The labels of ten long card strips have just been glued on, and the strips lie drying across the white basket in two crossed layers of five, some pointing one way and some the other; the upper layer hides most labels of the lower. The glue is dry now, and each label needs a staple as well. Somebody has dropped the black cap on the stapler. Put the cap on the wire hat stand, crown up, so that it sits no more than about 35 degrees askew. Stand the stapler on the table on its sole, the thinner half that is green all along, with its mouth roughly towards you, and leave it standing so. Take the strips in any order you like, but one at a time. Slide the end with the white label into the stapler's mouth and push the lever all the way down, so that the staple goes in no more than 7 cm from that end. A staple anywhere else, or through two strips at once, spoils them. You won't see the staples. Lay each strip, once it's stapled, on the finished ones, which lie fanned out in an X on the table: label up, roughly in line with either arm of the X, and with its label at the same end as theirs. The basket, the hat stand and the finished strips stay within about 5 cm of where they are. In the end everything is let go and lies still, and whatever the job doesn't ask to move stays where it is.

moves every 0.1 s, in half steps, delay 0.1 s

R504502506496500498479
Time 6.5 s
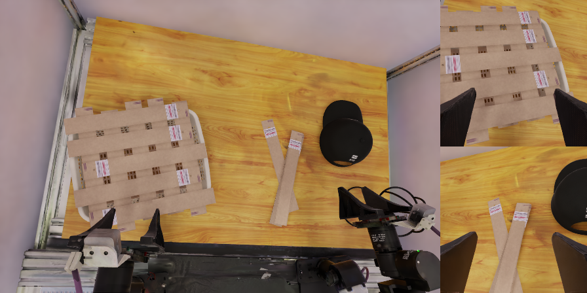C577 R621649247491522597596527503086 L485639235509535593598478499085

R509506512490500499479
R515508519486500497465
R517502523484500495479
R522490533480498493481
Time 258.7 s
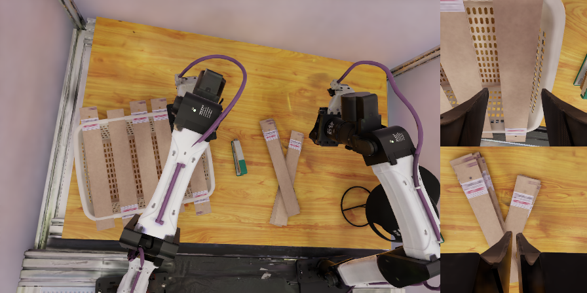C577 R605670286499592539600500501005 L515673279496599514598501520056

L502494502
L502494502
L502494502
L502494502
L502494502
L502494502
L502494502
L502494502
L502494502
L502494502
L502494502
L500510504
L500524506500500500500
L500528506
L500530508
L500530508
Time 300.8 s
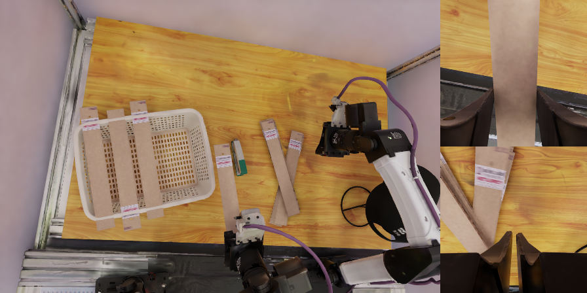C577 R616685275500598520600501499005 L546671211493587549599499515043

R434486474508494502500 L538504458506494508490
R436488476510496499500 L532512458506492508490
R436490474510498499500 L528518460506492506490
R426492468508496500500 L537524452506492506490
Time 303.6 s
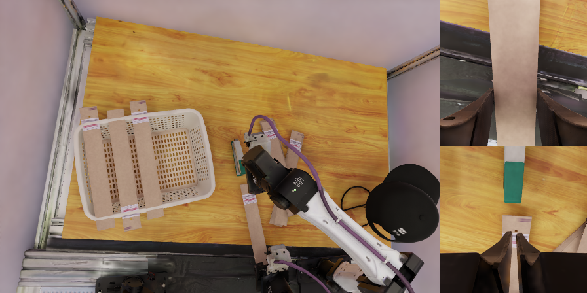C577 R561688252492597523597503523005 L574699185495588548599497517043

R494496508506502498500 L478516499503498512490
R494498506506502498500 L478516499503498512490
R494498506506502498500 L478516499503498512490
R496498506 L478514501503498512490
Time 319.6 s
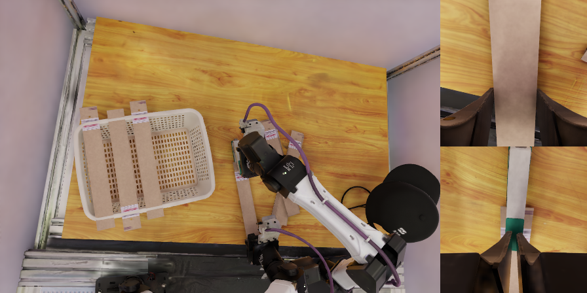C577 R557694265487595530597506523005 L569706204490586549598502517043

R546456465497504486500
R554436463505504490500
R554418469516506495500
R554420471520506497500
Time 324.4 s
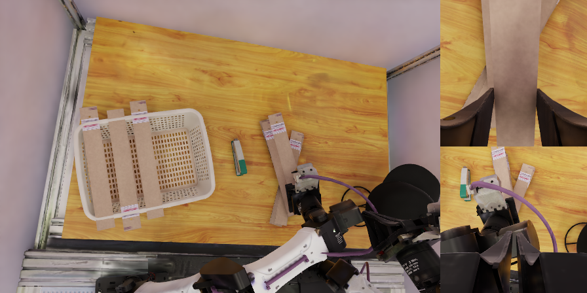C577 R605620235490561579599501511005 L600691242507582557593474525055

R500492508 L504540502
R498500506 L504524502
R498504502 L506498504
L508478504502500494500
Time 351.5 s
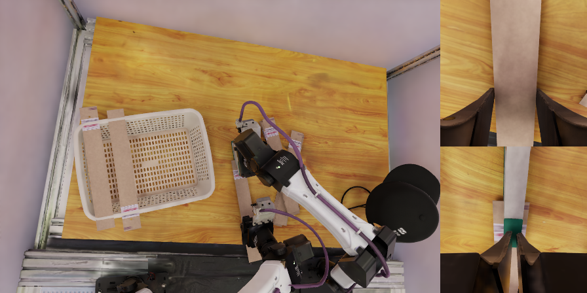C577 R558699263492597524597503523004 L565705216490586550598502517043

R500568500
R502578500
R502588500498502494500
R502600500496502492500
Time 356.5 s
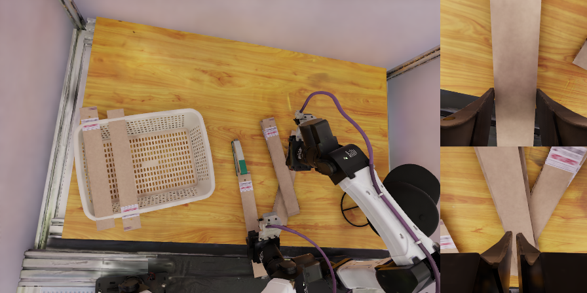C577 R595688267499597523600500505004 L570701204493587549599499516043

R580474499500506500500 L558476457494496504490
R558476499 L539486476496496508490
R548478499502502502500 L527492512498494506490
R544480497500502502500 L516498539498494506490
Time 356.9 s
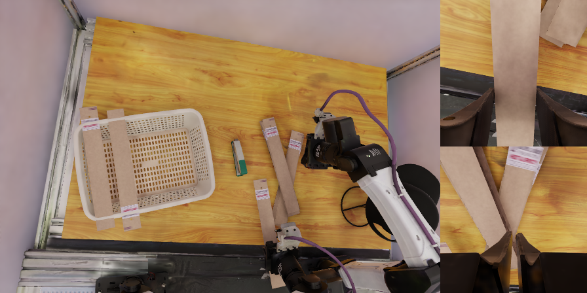C577 R608686268501597523600499500004 L581695200496588548599496516043

R538482496 L517500545500494504490
R540480500502502500500 L520502565502494498490
R536480500502502500500 L513508579502496498490
R534478498 L515508589504498496490
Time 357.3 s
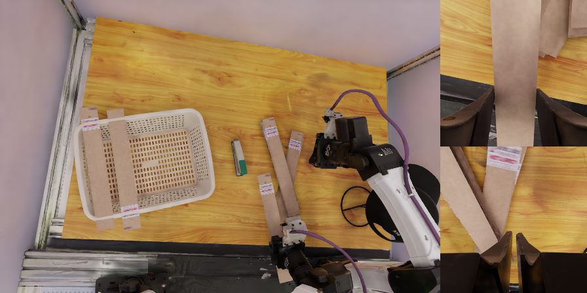C577 R613685268501598522600500498004 L584693205497587548598493519043

R532480498502502500500 L526506599506498492490
R530480498 L536506600507500488490
R528480498502502500500 L540506598509500485490
R522482499 L540508598509500485490
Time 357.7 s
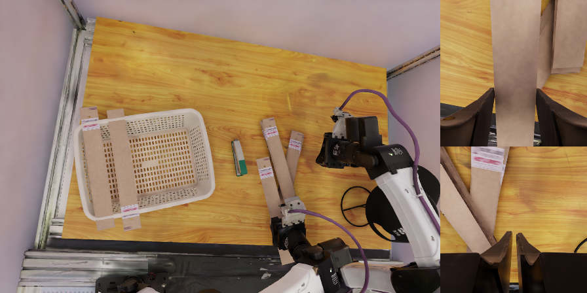C577 R618684268501598522600499496004 L586691219499587550597488523043

R518482499 L542506600509500485490
R514480501 L542504602509500485490
R510480501502500502500 L542504604509500483490
R510480501 L540506600509500483490
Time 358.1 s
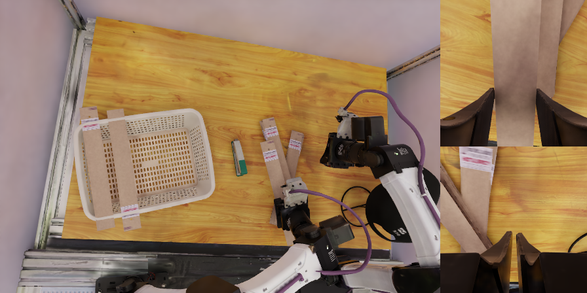C577 R622684268502598521600499495004 L590690235504584554595479525043

R508478504 L539506590507502486490
R504478504 L536508568505502488490
R504478506 L533512556503504490490
R502478508506500502500 L529516546503504490490
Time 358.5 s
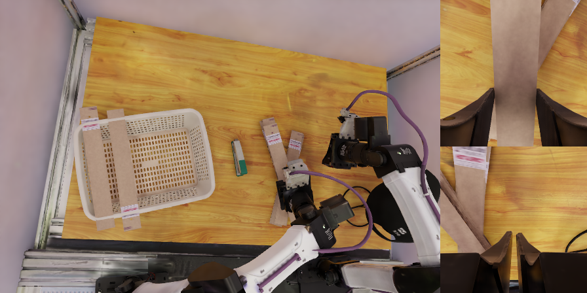C577 R623684267502598520600499495004 L593689245507582557593474526043

R502478508506502502500 L529518546503504490490
R502478508506502502500 L527518546504502492490
R500478508506500502500 L524516539504502492490
R500478508506500502500 L522520529502502494490
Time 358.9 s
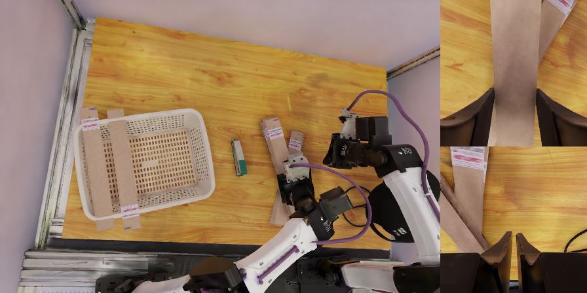C577 R624684267502598520600499495004 L595689250510581558592471526043

R500478508506500502500 L517526519
R500478508506500502500 L515532517
R500480508 L515536517
R502486506 L513540517
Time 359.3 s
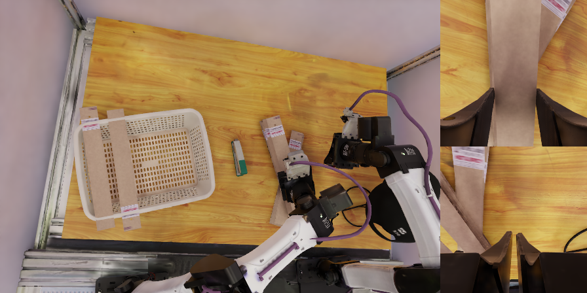C577 R624682268501598521600500494004 L596690251511581558592469526043

R502494502 L511538517
L507538514
L505538512
L503536510498502500515
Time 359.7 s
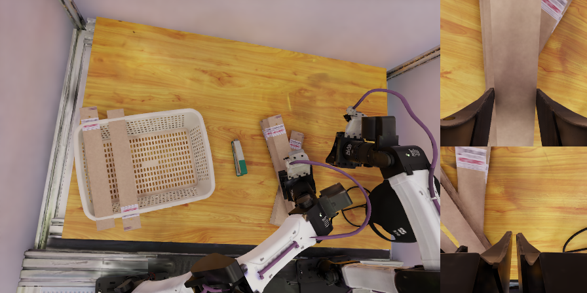C577 R624681268501597523600500494004 L597690252512580559591468525043

L503536510498502500515
L501536510498502502514
L500532508
L500524506
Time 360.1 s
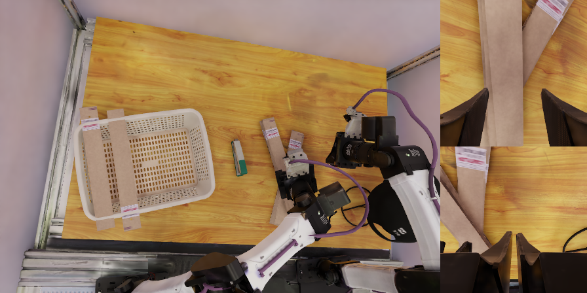C577 R624681268501597523600500494004 L597693253512580558591468525056

L500512500
hold
L502494498
L502492500
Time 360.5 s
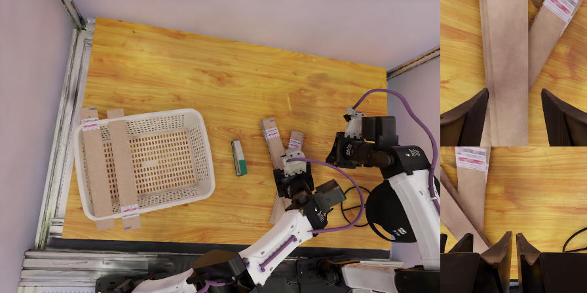C577 R624681268501597523600500494004 L597696254512581558592469525056

L502492500
L502492500
L502492500
L502492500
L502492500
L502492500
L502492500
L500492500
L500492500
L500492500
L500492500
L500492502
L500494502
L502494502
L502494500
L500496500
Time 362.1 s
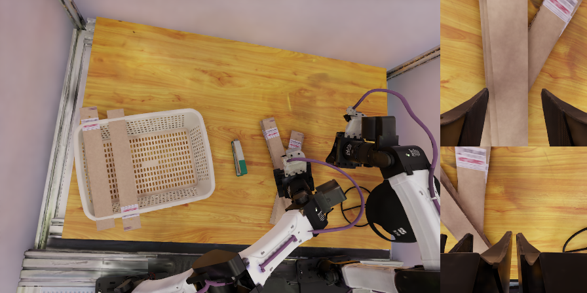C577 R624681268501597523600500494004 L597696254512581558592469525056

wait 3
L492474500
L486450503
L460440508496502500500
L439428516494502500500
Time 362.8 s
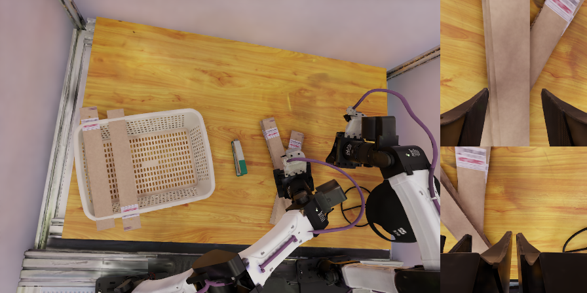C577 R624681268501597523600500494004 L596694253511582557592470525056

L419428521490504501500
L403442522488504503500
L401464514484506507500
L402482506483508509500
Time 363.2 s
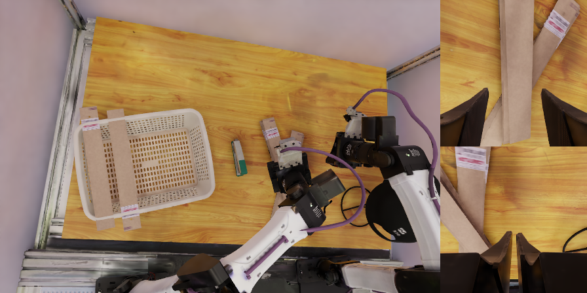C577 R624681268501597523600500494004 L584682259512583555591469527056

L430494496485510509500
L428492494484510507500
L424486497484510507500
L412482499484510507500
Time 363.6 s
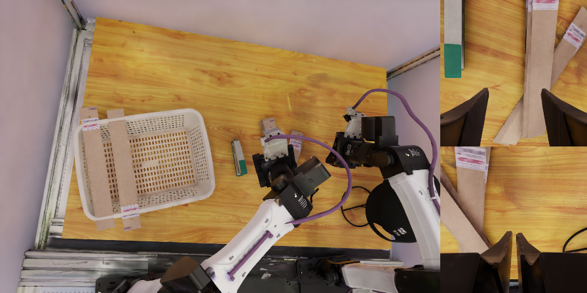C577 R624681268501597522600500494004 L575680261510586551592473527056

L426482502486508505500
L424484502486508505500
L424488497484510507500
L412490495482510507500
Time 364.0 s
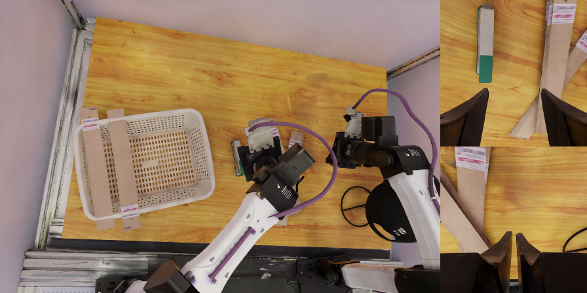C577 R624681268501597522600500494004 L563675264510588547593475528056

L425494492484510507500
L422492495484508505500
L422492495484510505500
L412496495482510507500
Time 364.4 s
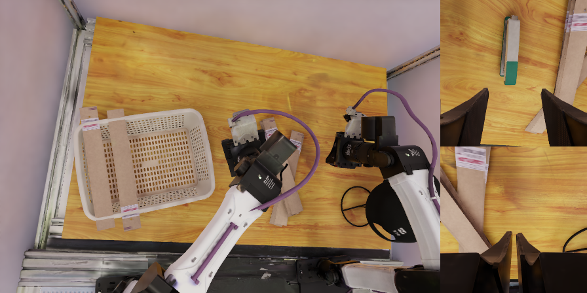C577 R624681268501597522600500494004 L552672267508590542594478528056

L425498492484510505500
L421502493484510505500
L421504489482512505500
L411506491480512505500
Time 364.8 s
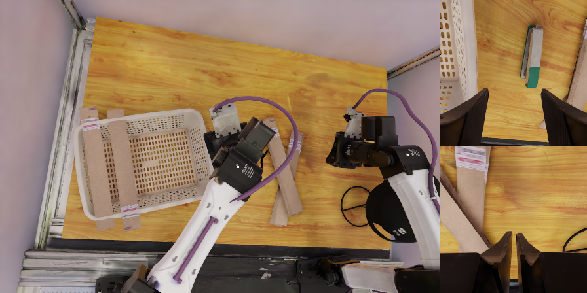C577 R624681268501597522600500494004 L539670269507593537595482527056

L427506490484510505500
L425504490484508503500
L427504490484510503500
L417504491482512503500
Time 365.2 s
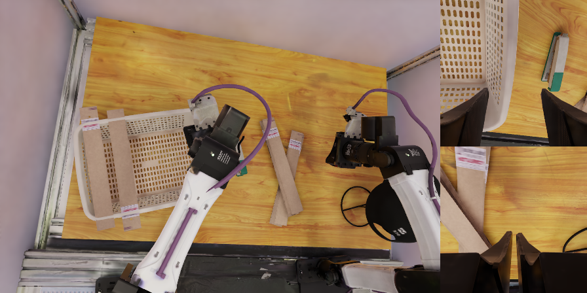C577 R624681268501597522600500494004 L528670271505595532595486528056

L431504490484510503500
L426502494486510501500
L430500494486510501500
L420500499486512501500
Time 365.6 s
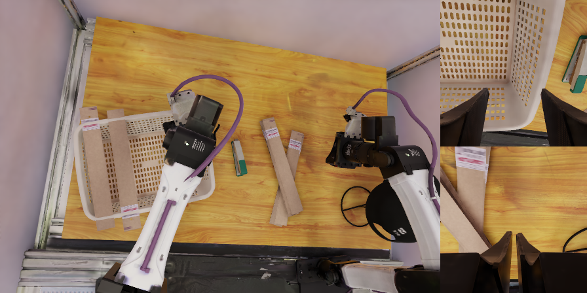C577 R624681268501597522600500494004 L514671271503597525596490527056

L438498500488510501500
L432502502488510501500
L432508502486510501500
L422516503482512501500
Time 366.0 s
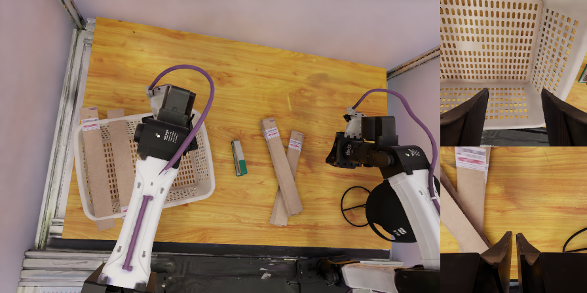C577 R624681268501597522600500494004 L502668273502597523596492526056

L438520502482510501500
L434528504480510501500
L434530500478510501500
L424528502478510499500
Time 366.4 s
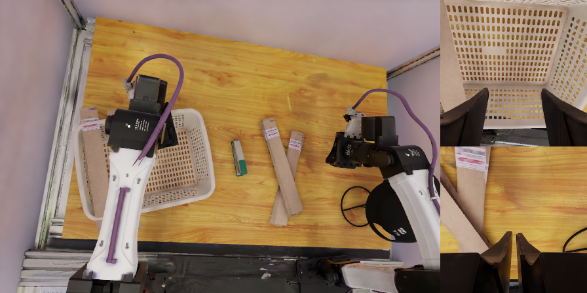C577 R624681268501597522600500494004 L490668275500598519597495525056

L438526502482508499500
L436526498480508499500
L446526497480510499500
L448524499482510499500
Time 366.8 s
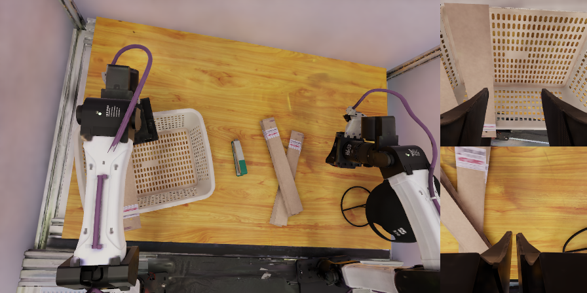C577 R624681268501597522600500494004 L480669276499599515597498525056

L454528497482510497500
L459528492482508497500
L468524494484506497500
L478524495486506497500
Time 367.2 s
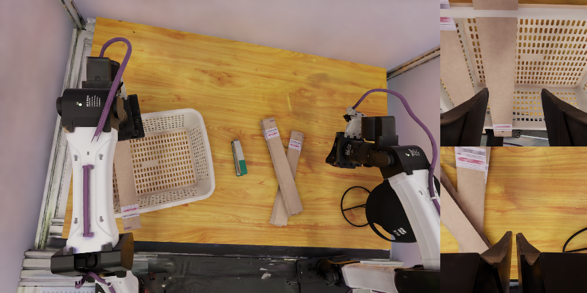C577 R624681268501597522600500494004 L472669277498599511597500522056

L484524495486506497500
L484524493486504497500
L482524495486504497500
L482526493486502497500
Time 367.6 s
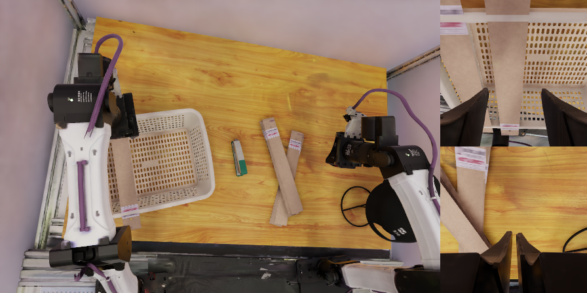C577 R624681268501597522600500494004 L468669278497600509598501521056

L482526495486502497500
L490526493488502497500
L496524494490502497500
L500524492490502495500
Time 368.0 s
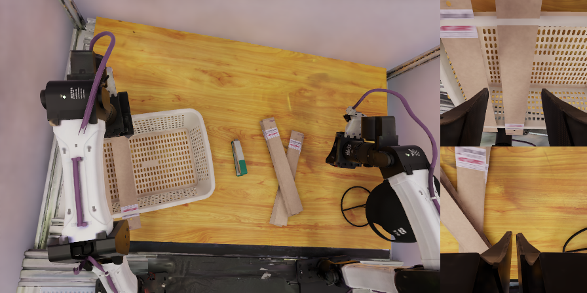C577 R624681268501597522600500494004 L466669278497600508598501521056

L502524492490502495500
L502524492490502495500
L500524492490502497500
L500524492490502497500
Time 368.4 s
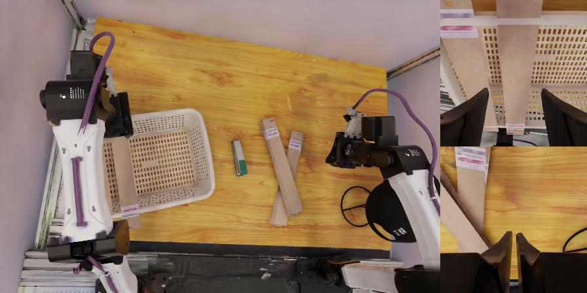C577 R624681268501597522600500494004 L466669278497600507598501520056

L502522494492500496500
L504514496494500496500
L504506496
L504502498
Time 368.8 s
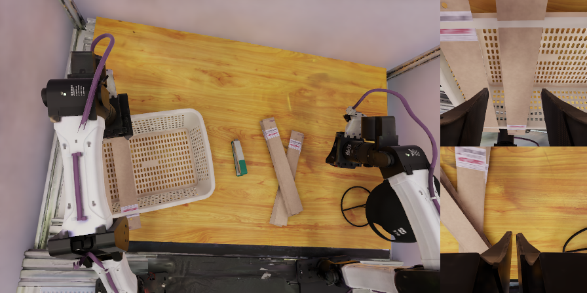C577 R624681268501597522600500494004 L466672277499600504598501520056

hold
hold
hold
hold
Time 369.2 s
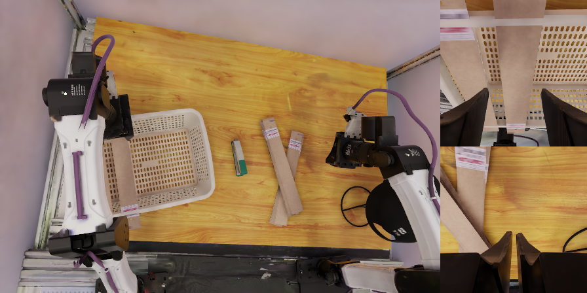C577 R624681268501597522600500494004 L466672277499600503598500520056

hold
L500510504
L502522508500500500500
L503532510
L505536514500502500500
L505528514
L505518514
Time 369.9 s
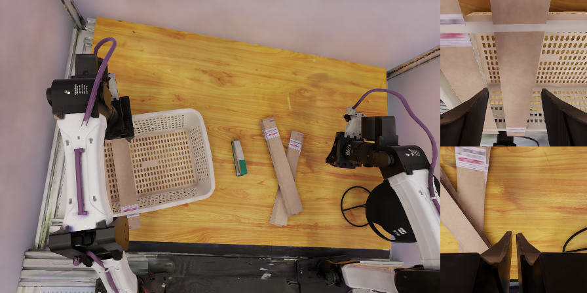C577 R624681268501597522600500494004 L466676277500600501598500520056

L503518510
L502522508
L502526506
L504516508
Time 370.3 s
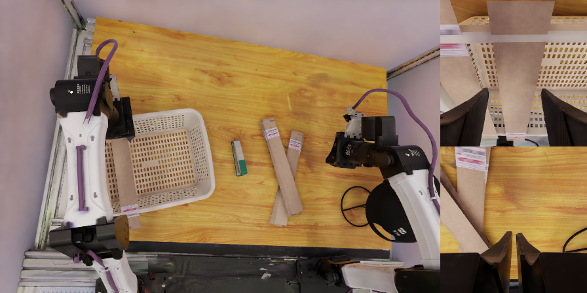C577 R624681268501597522600500494004 L466680277500600499598500520056

L504512508506502502500
L504508506506502502500
L504508502506502502500
L502500502508500502500
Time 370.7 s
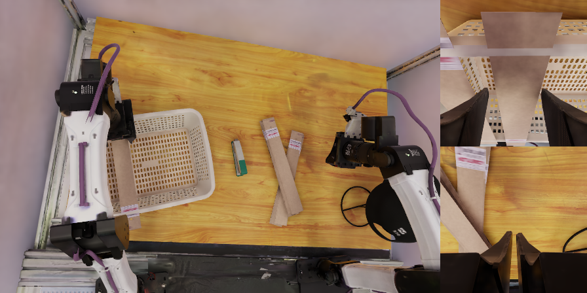C577 R624681268501597522600500494004 L466683277500600497598501520056

L502492504510500501500
L502480508512500501500
L503472510514502501500
L503468510514502501500
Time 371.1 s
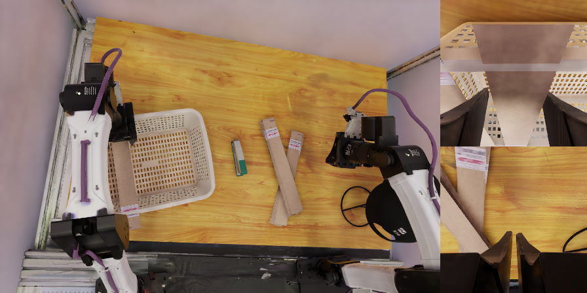C577 R624681268501597522600500494004 L466687276500600496598501520056

L502468508514502501500
L502468506512502501500
L502470506512500501500
L502478506508500502500
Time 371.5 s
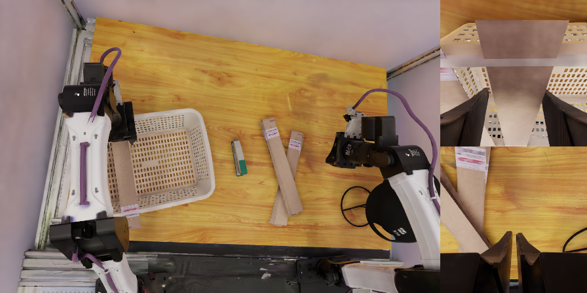C577 R624681268501597522600500494004 L466685277500600499598500519056

L500492504
L500504500
L500510500
L500510500
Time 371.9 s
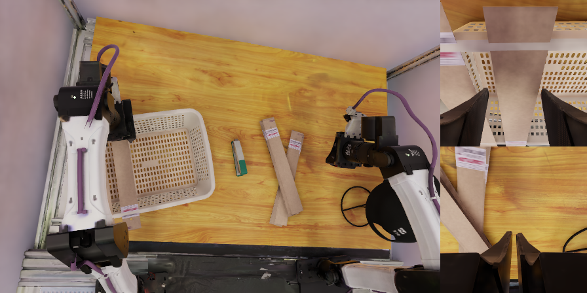C577 R624681268501597522600500494004 L466682277499600503598500519056

L500510500498500500460
L500510500498500500460
L500510500498500500460
L500508500498500500460
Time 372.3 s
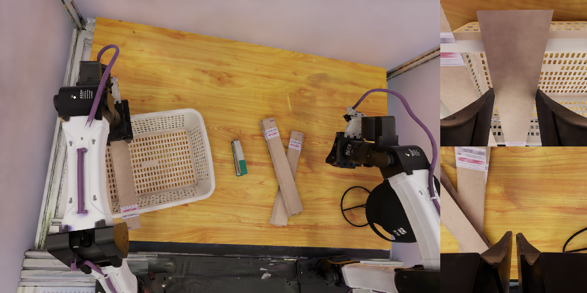C577 R624681268501597522600500494004 L466682277499600503598500519043

L500508500498500500460
L500508500498500500460
L500484500
L500460498
L513446489498510500490
L527440478498522502490
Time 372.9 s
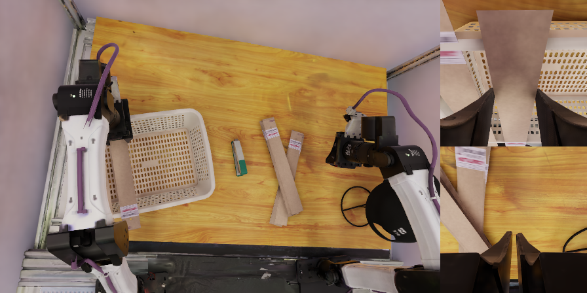C577 R624681268501597522600500494004 L466680278499600503598500519043

L548454457496536502490
L563458446496548502490
L567454440500554502490
L563448446508556502490
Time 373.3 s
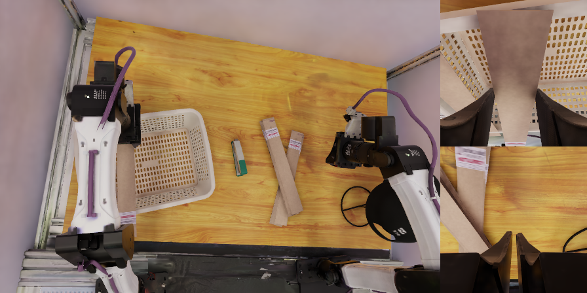C577 R624681268501597522600500494004 L475677272500600497600500500043

L559450454512556501490
L558458459512556499490
L560464462510556499490
L560470462510556499490
